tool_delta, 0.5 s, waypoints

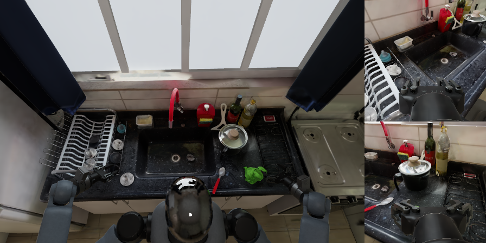R 477 1073 393, -30 58 76, 93 0 37, 103. L -360 1070 386, 45 67 59, 79 1 -62, 44. Camera 1232, 0 84 54, 100 0 0

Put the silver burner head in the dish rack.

L407533532499498499499
